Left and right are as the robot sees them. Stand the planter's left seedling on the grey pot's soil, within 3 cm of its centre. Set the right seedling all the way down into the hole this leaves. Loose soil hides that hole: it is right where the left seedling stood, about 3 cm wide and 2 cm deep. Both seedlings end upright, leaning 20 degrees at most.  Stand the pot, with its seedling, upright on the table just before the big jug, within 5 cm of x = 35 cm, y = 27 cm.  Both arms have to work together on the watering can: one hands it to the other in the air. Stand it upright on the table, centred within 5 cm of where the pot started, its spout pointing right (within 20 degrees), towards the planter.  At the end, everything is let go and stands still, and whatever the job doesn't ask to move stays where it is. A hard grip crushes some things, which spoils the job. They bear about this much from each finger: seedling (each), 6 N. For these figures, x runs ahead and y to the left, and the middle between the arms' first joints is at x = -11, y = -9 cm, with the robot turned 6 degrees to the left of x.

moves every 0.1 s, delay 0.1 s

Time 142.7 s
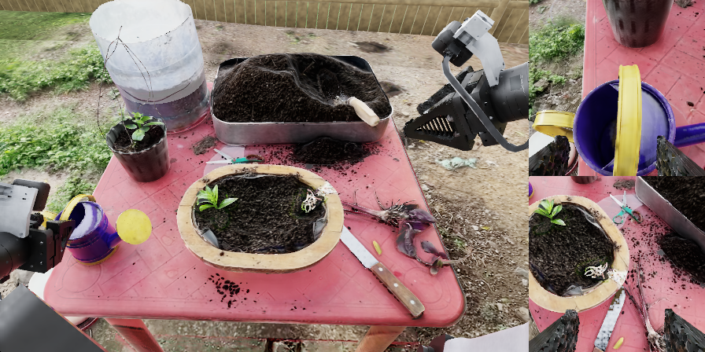C547 R553568336439565546560499580055 L409608328500555584598517489054

L515440492500506496500
L518439499499506494500
L517461501498505493500
L515485500498504492500
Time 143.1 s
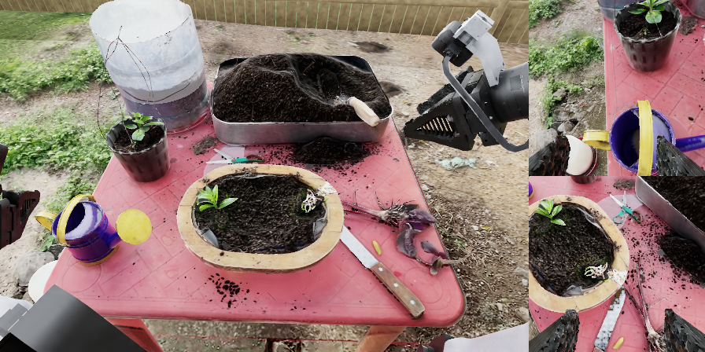C547 R553568336439565546560499580055 L408586326497552585596524489054

L514506499497503490500
L512508499497503491500
L510506500498503493500
L509505501498503494500
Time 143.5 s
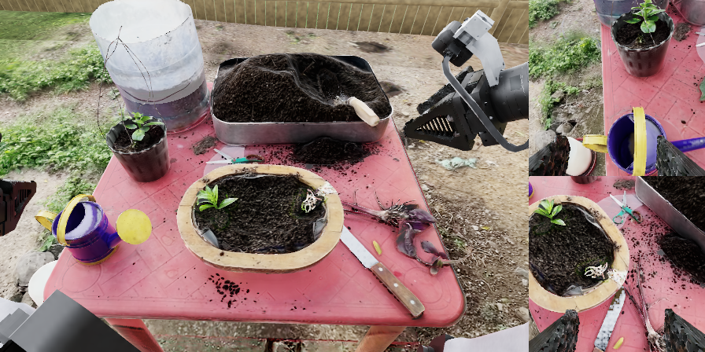C547 R553568336439565546560499580055 L410584325499553585597521488054

L507503501499502495500
L505500501500502497500
L502499500
L501498501
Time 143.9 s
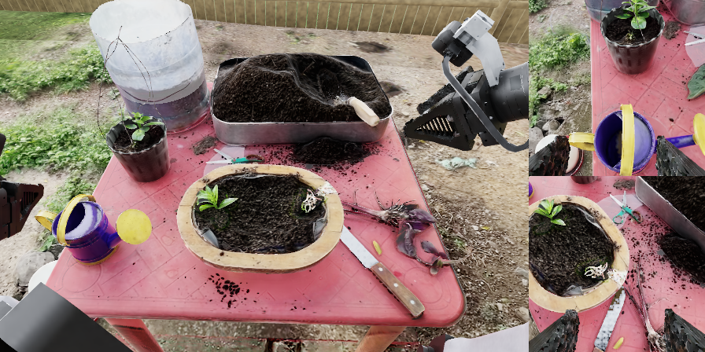C547 R553568336439565546560499580055 L411586326504555583598515485054

L500497500
L499497500
L499497500
L499498500
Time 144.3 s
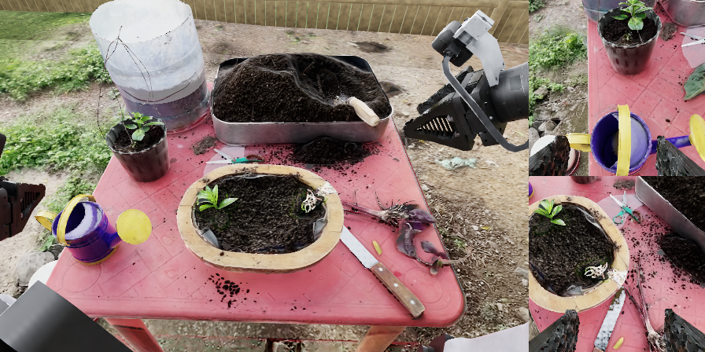C547 R553568336439565546560499580055 L412586326505555583598514485054

L499498500
hold
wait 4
R494508501497508500487
R489516502493515499487
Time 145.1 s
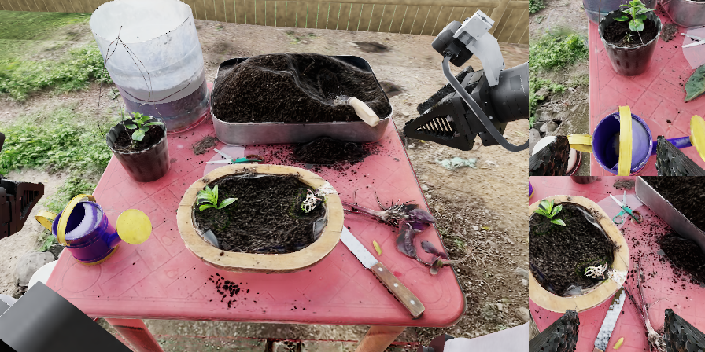C547 R552568337439565546560499580052 L412585326505555584598514485054

R485524502490522498493
R488524504490527495500
R493524508490531494500
R497525512490533494500
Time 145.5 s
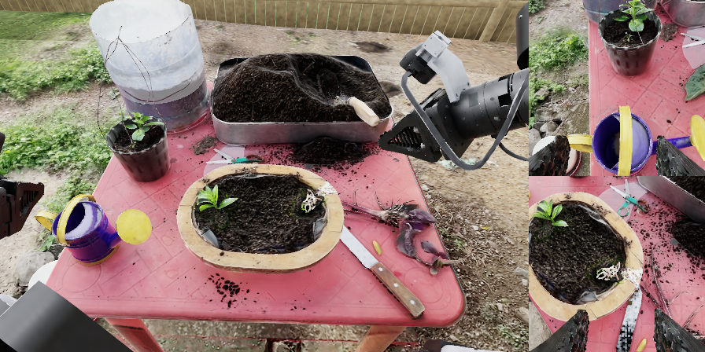C547 R544575334445570546569507572043 L412585326505555584598514485054

R499527514490535494500
R500526514490536494500
R501524514491537493500
R502523514493537493500
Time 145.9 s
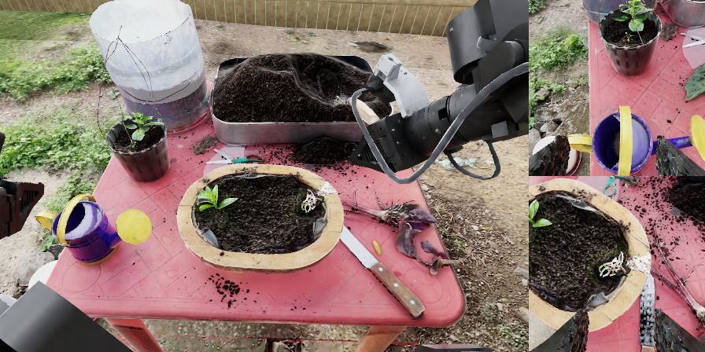C547 R538584334459579545584514553043 L412585326505555584598515485054

R502523514493537493500
R502525514493537493500
R501527515493537493500
R500529515492537493500
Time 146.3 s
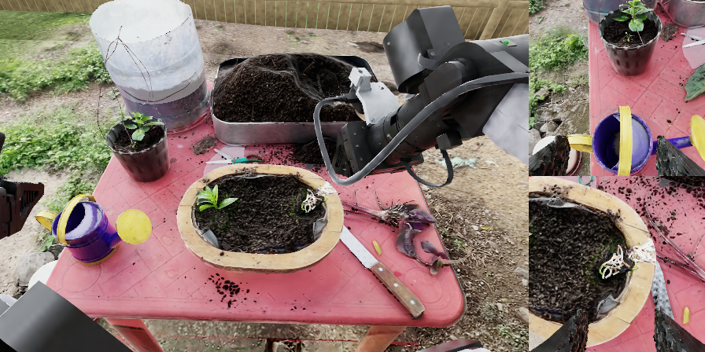C547 R532590334473586544595515529043 L412585326505555584598515485054

R500529514493537493500
R500527513493536492500
R499523513495536492500
R498520512495535492500
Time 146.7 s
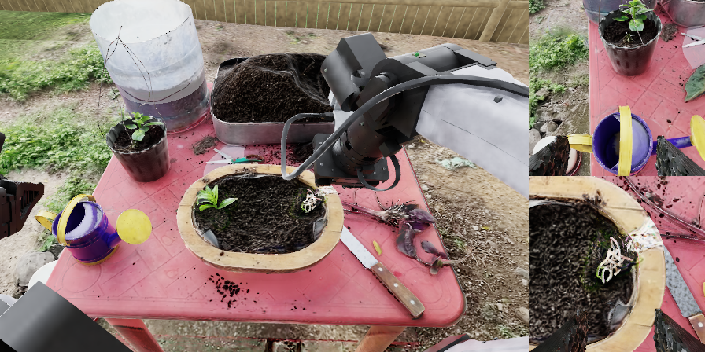C547 R527600335489593535599512501043 L412585326505555584598515485054

R499516510496533492500
R501514508497530492500
R504512505497526492500
R508506504500519493500
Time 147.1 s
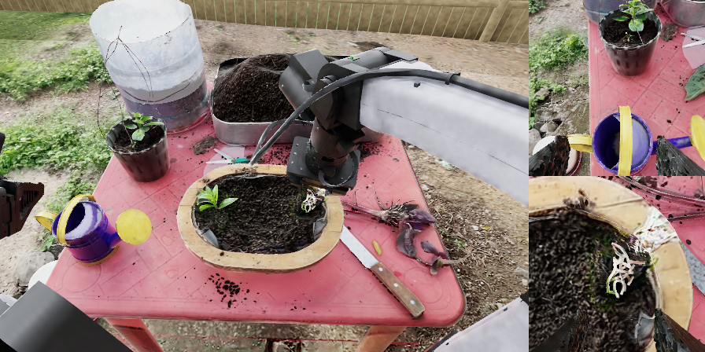C547 R521606337499596527596508475043 L412585326505555584598515485054

R509505503500516493500
R508504503500514492500
R506505503500513492500
R506507502499512491500
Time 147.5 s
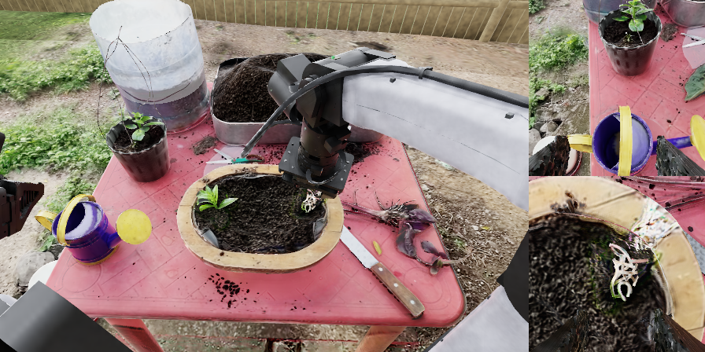C547 R519608338503597523592507462043 L412585326505555584598515485054

R507507501499512491500
R507506502500512491500
R509504502501510491500
R511502502502507492500
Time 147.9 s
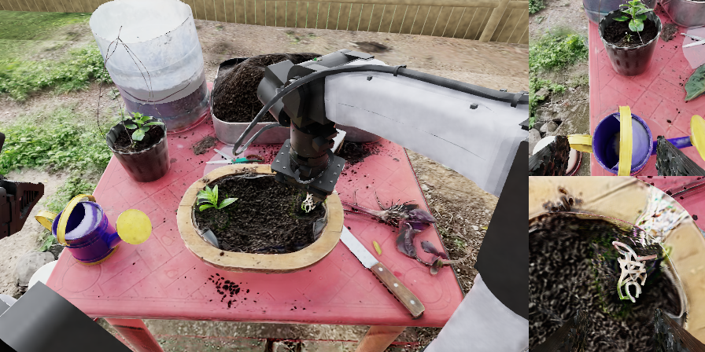C547 R517611338505598519589504455043 L412585326505555584598515485054

R512500502502505492500
R512499502502504492500
R512499502502504492500
R512500502502503492500
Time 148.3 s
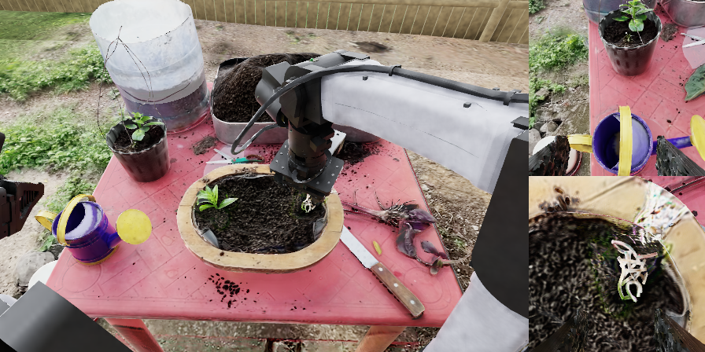C547 R517611338506598518588503452043 L412585326505555584598515485054

R511500502502503492500
R509500502502502494500
R506499501502501495500
R504499501502500497500
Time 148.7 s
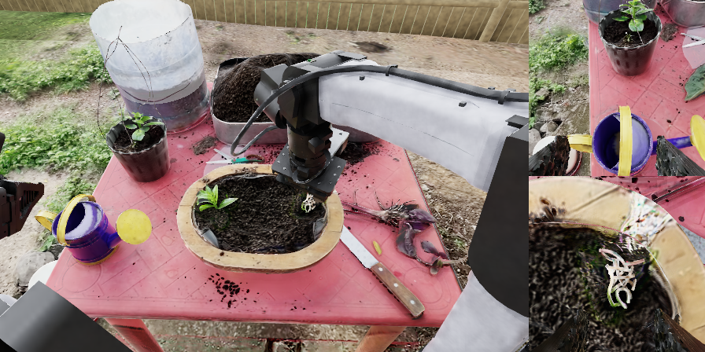C547 R519611338512597519587499450043 L412585326505555584598515485054

hold
hold
hold
hold
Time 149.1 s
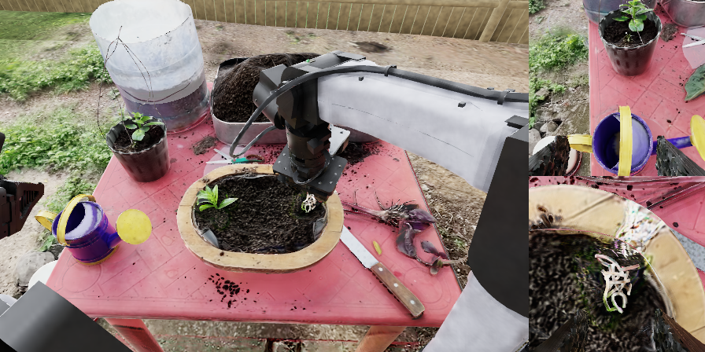C547 R520611339514597520586498450043 L412585326505555584598515485054

hold
R500503500
R500506500
R500509501
R500510501
R500511503
R500512504
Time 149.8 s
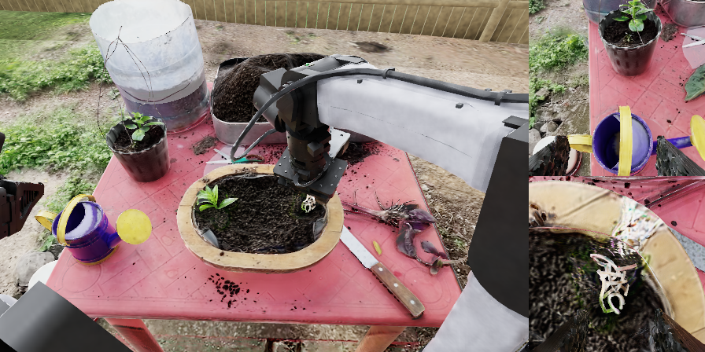C547 R520612338515597519586497450043 L412585326505555584598515485054

R500513505
R500512505
R500513505
R500514505
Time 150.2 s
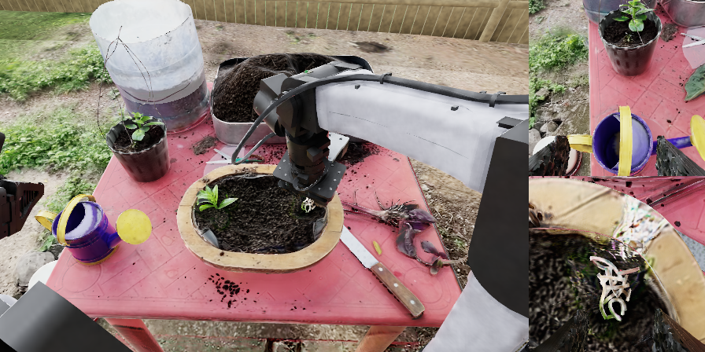C547 R520615339515597520586497450043 L412585326505555584598515485054

R501515505
R501514505
R501515505
R501515506
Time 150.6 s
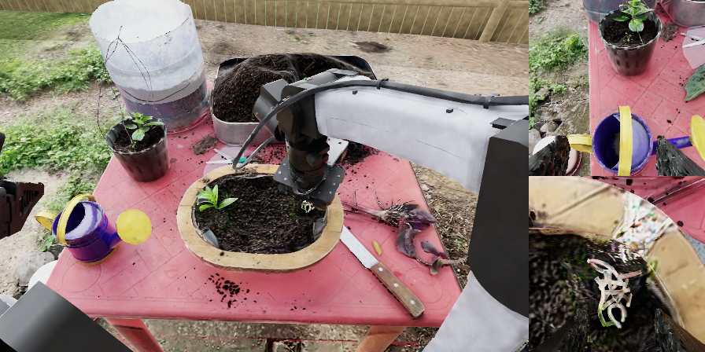C547 R520617338515597520586497450043 L412585326505555584598515485054

R501516506
R501515506
R502512505
R502509504
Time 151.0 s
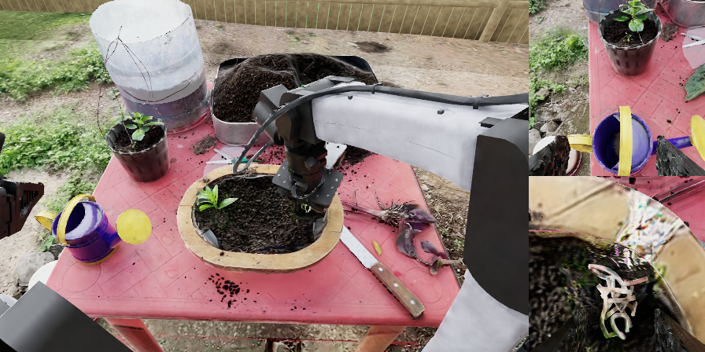C547 R520619339515597520586498450043 L412585326505555584598515485054

R502508503
R503508503
R503508503
R502507503
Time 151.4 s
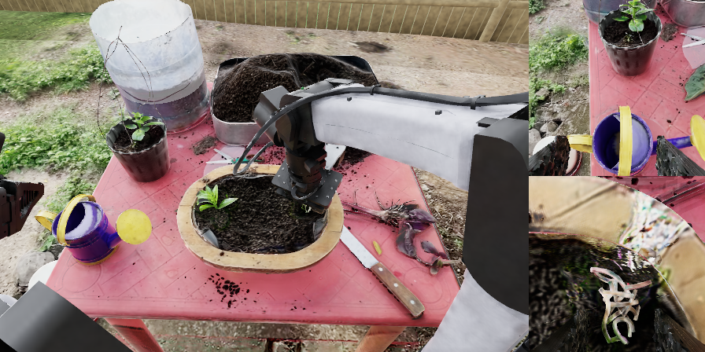C547 R520620339514597521587498450043 L412585326505555584598515485054

R501504502
R501504500
R500500500500500500500
hold
